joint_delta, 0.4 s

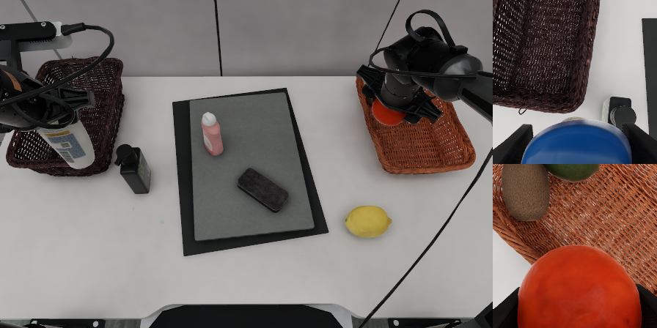R joints 11 109 -81 -27 54 70, 437 -298 146, 32 -27 -91, -67 -74 -2, 67. L joints -12 73 -67 13 62 -24, 312 293 281, 47 11 -88, 18 -98 -3, 59. Camera -3 2 688, 49 0 -87, 0 -100 0

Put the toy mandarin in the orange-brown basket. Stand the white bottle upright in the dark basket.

R431599395507507481460 L597618408426442644460
